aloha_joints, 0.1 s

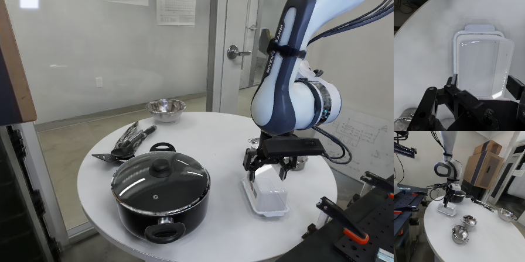R joints 16 27 -2 -152 27 179 16, 386 51 69, 0 0 -100, 48 88 1, 78. Camera 33 541 504, 74 -51 -44, -56 -83 2
[0.273, 0.471, -0.033, -2.651, 0.480, 3.126, 0.283, 0.96]

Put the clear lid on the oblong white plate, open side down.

[0.270, 0.479, -0.030, -2.645, 0.480, 3.130, 0.282, 0.47]
